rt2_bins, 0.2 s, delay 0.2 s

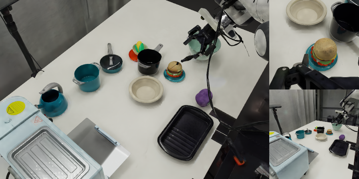R 547 -384 136, 42 59 -69, 85 -52 7, 88. Camera 234 477 947, 37 -51 -78, -81 -58 0

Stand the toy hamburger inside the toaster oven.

0 129 130 125 129 130 125 0
